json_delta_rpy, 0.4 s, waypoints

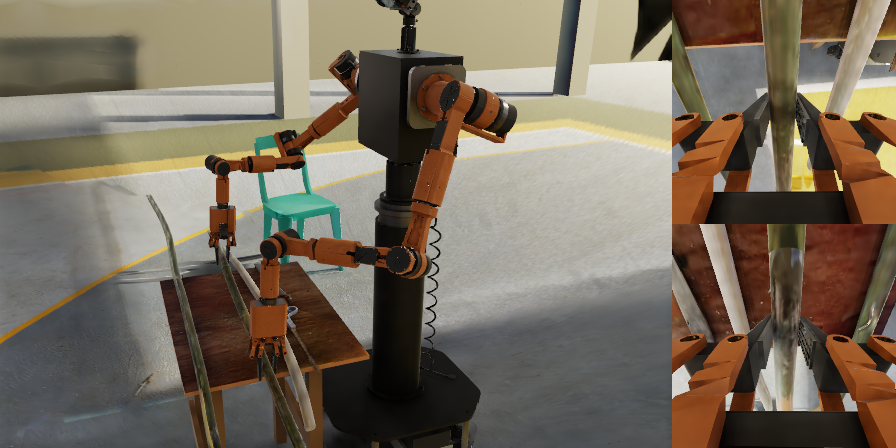R 474 -404 77, 7 0 -100, 100 -4 7, 25. L 489 282 57, 7 1 -100, -100 2 -7, 24. Base. Camera 767 1539 911, -32 -88 -34, -94 34 0

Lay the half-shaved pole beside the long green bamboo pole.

{"right": {"position": {"x": 59.3, "y": -30.0, "z": -8.1}, "rotation": {"roll": 0.1, "pitch": -0.5, "yaw": 0.3}, "grip": 0.00}, "left": {"position": {"x": 54.3, "y": -29.9, "z": -7.3}, "rotation": {"roll": 0.0, "pitch": -0.4, "yaw": 0.3}, "grip": 0.00}, "base": {"forward": -0.2, "left": 0.0, "turn_left": 0.0}}
